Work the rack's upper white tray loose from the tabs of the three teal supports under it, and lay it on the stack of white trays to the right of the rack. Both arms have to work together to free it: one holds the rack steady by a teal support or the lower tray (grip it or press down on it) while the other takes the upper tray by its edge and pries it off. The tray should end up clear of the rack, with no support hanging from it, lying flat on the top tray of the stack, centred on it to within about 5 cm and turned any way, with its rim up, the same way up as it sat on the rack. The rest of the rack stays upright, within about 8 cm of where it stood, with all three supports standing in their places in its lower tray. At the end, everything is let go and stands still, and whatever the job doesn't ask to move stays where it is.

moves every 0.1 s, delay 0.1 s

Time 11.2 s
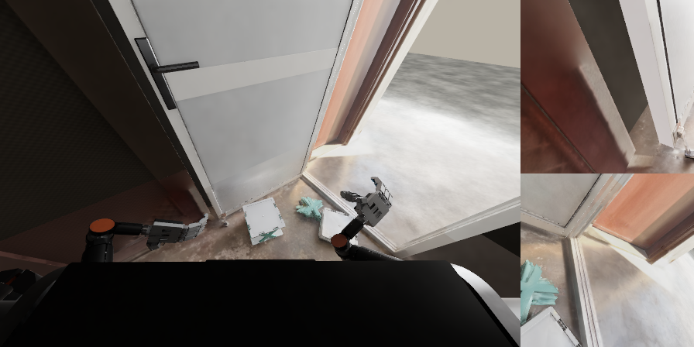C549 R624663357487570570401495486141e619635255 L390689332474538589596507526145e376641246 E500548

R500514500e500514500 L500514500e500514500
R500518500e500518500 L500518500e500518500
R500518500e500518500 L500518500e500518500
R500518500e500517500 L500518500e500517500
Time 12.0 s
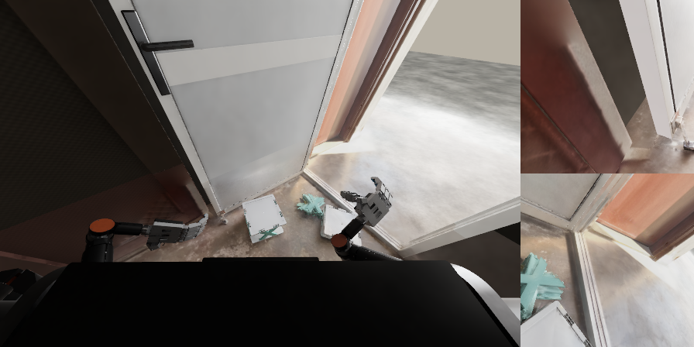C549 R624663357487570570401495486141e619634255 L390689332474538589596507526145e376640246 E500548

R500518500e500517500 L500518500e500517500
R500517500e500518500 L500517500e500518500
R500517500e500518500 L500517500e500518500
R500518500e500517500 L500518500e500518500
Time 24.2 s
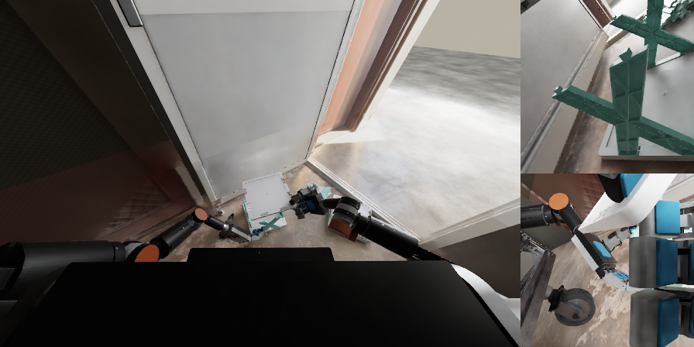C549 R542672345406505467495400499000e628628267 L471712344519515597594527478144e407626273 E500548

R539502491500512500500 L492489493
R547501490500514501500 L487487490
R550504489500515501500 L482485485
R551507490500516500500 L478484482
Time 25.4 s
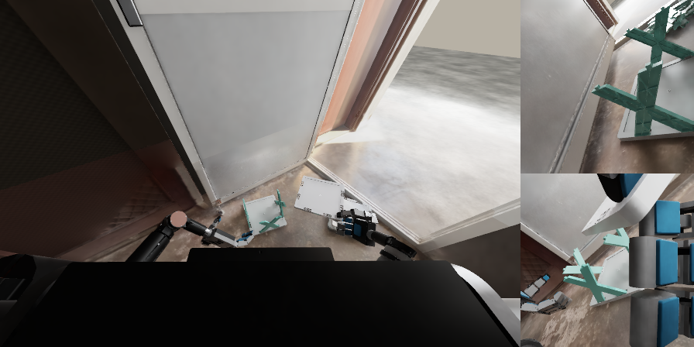C549 R604684332406502535498400500000e648629224 L456699334519514597593528478144e390636256 E500548

R547518490500514500500
R546518489499514501500
R546518490500514501500
R547518490500514500500
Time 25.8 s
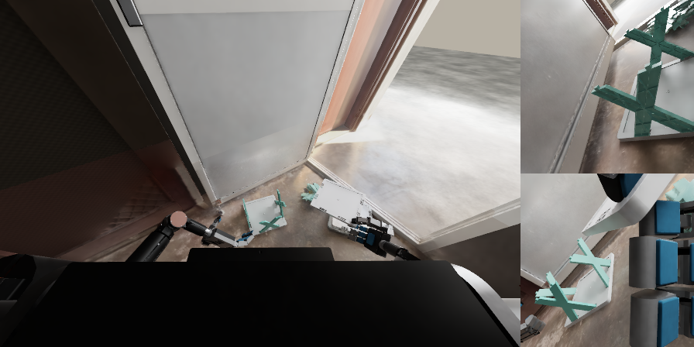C549 R628693328418500557500400500000e647628215 L456698333519514597593528478144e390636256 E500548

R543519490499513500500
R540519491499513500500
R531519493497510500500
R523520494495507501500
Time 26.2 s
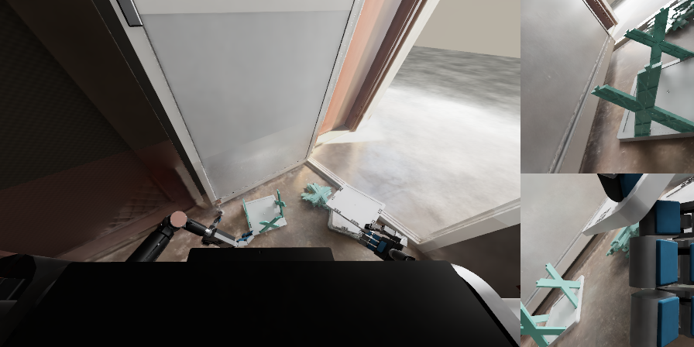C549 R644702324429503570500400504000e646628214 L456698333519514597593528478144e390636256 E500548

R515519496494505501514
R508520498492503501505
R504519498490502502500
R501517497488502502500
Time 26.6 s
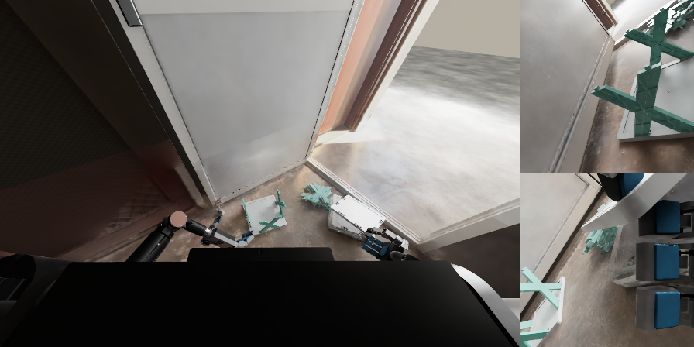C549 R647709322432510573503401516000e646629218 L456698333519514597593528478144e390636256 E500548

R500515496487502502512
R501514496486502503512
R501513496485503503511
R501512496484503502508
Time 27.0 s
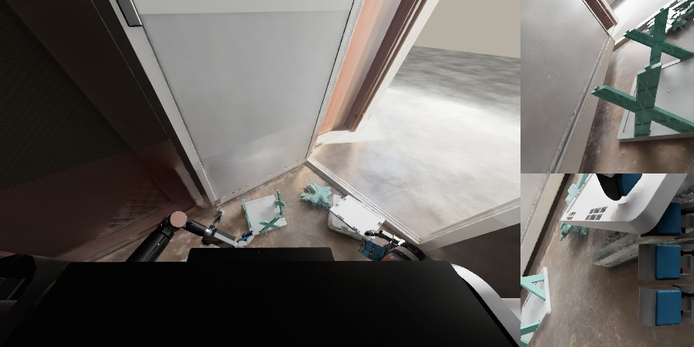C549 R648716319434524571508408538014e647630229 L456698333519514597593528478144e390636256 E500548

R500512498484503502511
R499512500486504502509
R499510502488504502511
R499508502490503502509
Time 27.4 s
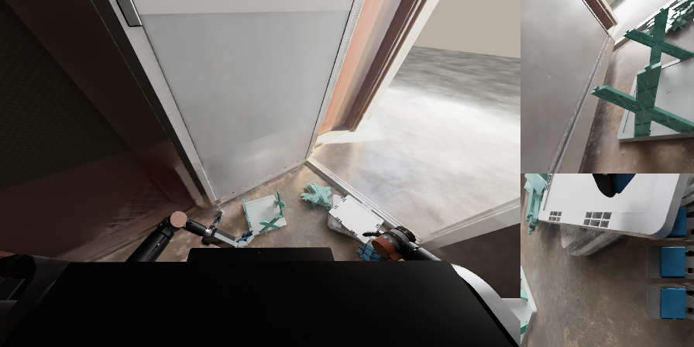C549 R648722318437539567513420558028e645631241 L456698333519514597593528478144e390636256 E500548

R499505502494502501508
R499502502496502501506
hold
hold
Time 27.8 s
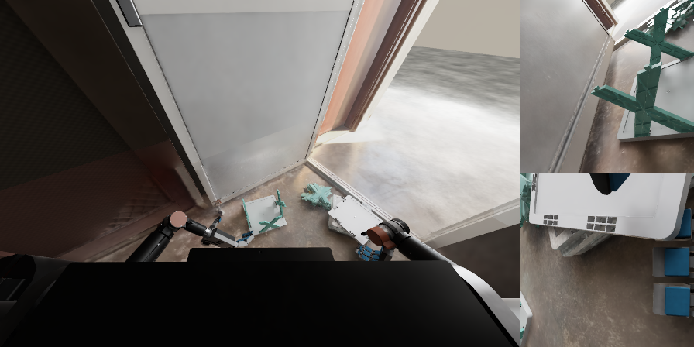C549 R648723318438542566516424563035e643631248 L456698333519514597593528478144e390636256 E500548

hold
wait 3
R500500499500500500505
R500500498500500500505
R499499494500500500511
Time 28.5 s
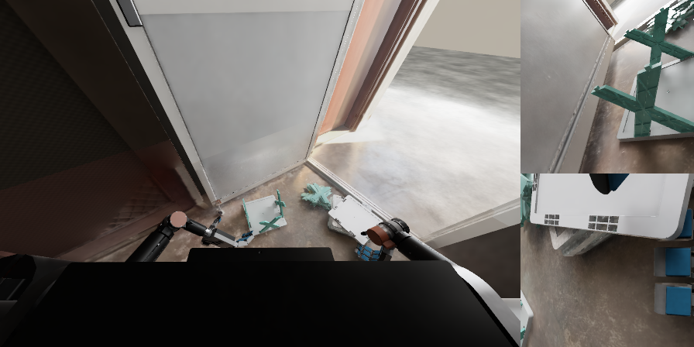C549 R647723318438542566516424563038e643631247 L456698333519514597593528478144e390636256 E500548

R499498490500500500510
R499498484500500499511
R498497480500500499508
R498492480500500500513
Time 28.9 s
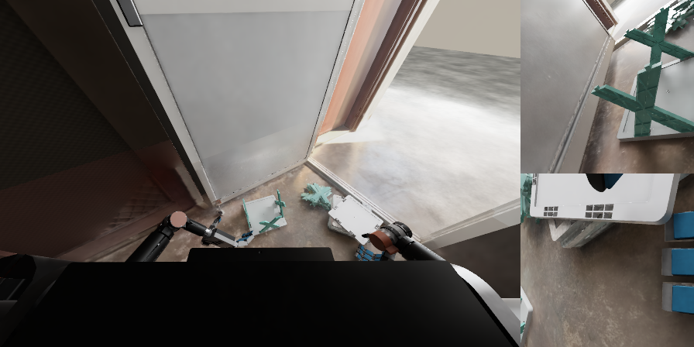C549 R646722311438542566516424563052e645631241 L456698333519514597593528478144e390636256 E500548

R499488481500500500511
R499481485500499500521
R499474488500499500517
R500473492500500500521
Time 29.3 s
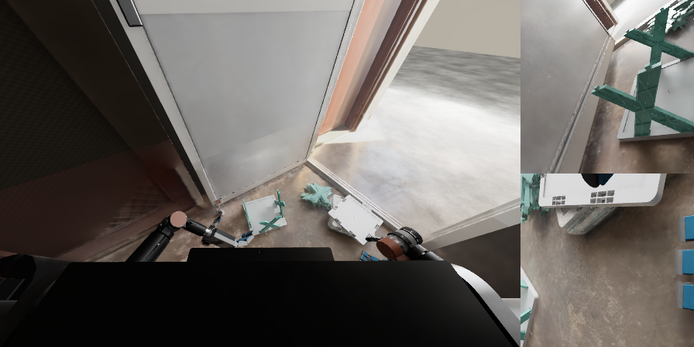C549 R645713305438542566516424563077e648630233 L456698333519514597593528478144e390636256 E500548

R500475494500500500516
R500482496500500500512
R500489498500500500507
R500495499
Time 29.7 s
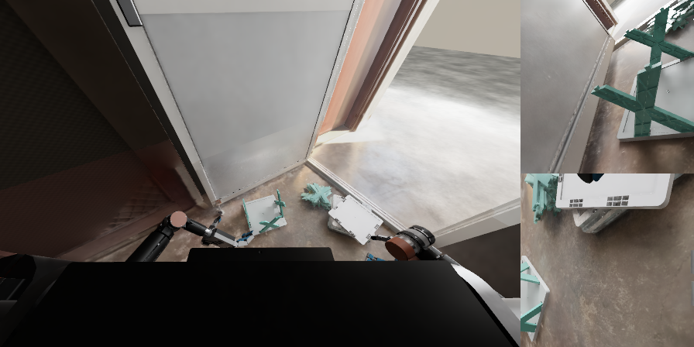C549 R645705303438543566515424563096e650629230 L456698333519514597593528478144e390636256 E500548

hold
hold
hold
hold
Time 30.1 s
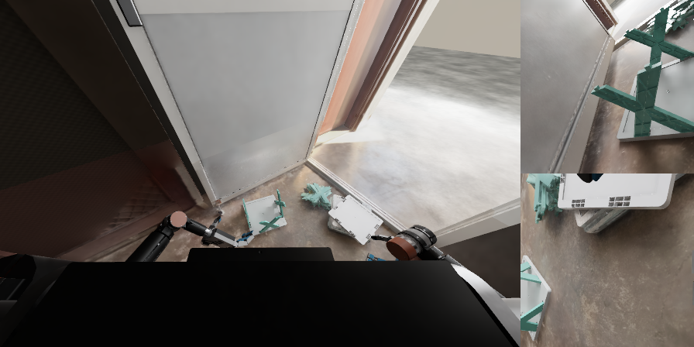C549 R645705303438542566515424563096e651628230 L456698333519514597593528478144e390636256 E500548

hold
hold
hold
hold
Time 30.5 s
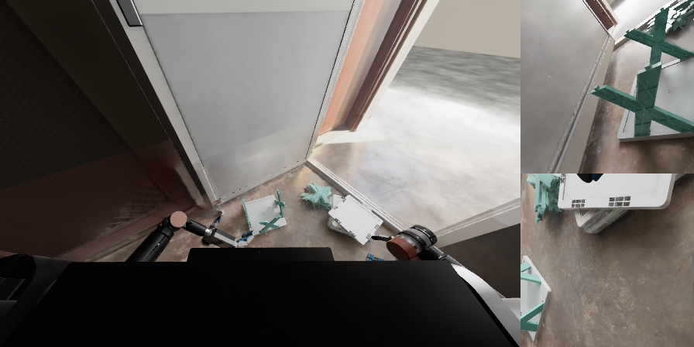C549 R645705303438542566515424563096e651628230 L456698333519514597593528478144e390636256 E500548

hold
hold
hold
hold
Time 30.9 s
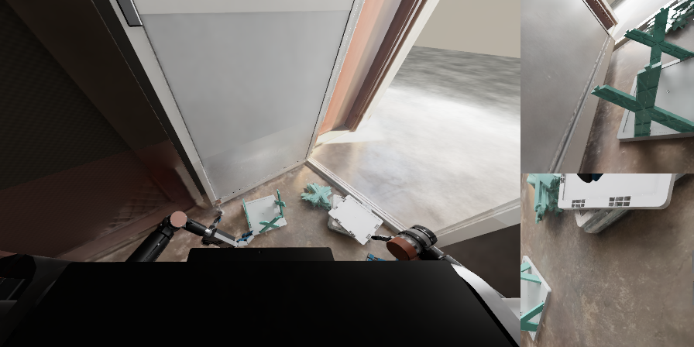C549 R645705303438542566515424563096e651628230 L456698333519514597593528478144e390636256 E500548

hold
